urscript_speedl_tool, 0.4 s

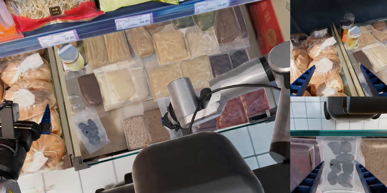R 118 1073 105, 6 100 -8, -96 4 -26, 67. L -332 885 125, 3 57 82, 100 2 -5, 101. Camera 1099, 0 98 17, 100 0 0

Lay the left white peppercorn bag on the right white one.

speedl(in_tool([0.010, 0.086, -0.115, -0.02, 0.00, -0.01]), a=5) # right
rq_move(85) # right
speedl(in_tool([0.000, 0.000, 0.000, 0.00, 0.00, 0.00]), a=5) # left
rq_move(0) # left
